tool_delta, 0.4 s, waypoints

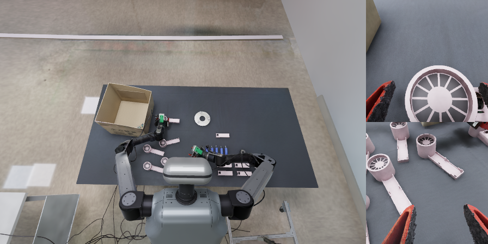R 81 1112 239, -75 55 36, 44 1 90, 47. L -148 1207 539, 5 56 83, 100 0 -7, 81. Camera 1246, 1 92 39, 100 -2 0

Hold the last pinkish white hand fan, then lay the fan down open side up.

R500500500500500500501 L500502500500500500436
